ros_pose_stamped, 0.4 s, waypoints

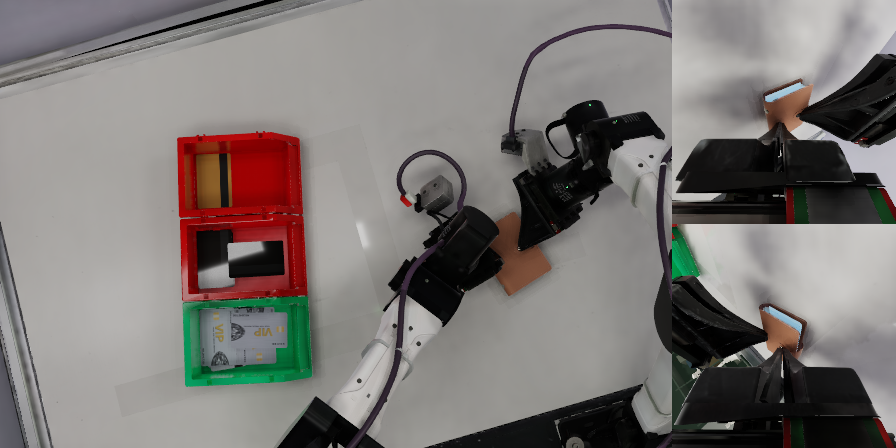R 311 -236 36, -18 63 -75, 22 -72 -66, 0. L 295 -184 33, 18 -57 -80, 24 -77 59, 0. Camera 294 66 1162, 10 -3 -99, -27 -96 0
right_pose: {position: {x: 0.3114, y: -0.2364, z: 0.0360}, orientation: {x: -0.927, y: -0.134, z: 0.048, w: 0.348}}
right_gripper: {position: 0.0000}
left_pose: {position: {x: 0.2954, y: -0.1845, z: 0.0332}, orientation: {x: 0.939, y: 0.145, z: 0.047, w: 0.309}}
left_gripper: {position: 0.0000}

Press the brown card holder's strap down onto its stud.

right_pose: {position: {x: 0.3140, y: -0.2561, z: 0.0887}, orientation: {x: -0.935, y: -0.131, z: 0.057, w: 0.326}}
right_gripper: {position: 0.0268}
left_pose: {position: {x: 0.2954, y: -0.1826, z: 0.0286}, orientation: {x: 0.940, y: 0.148, z: 0.047, w: 0.302}}
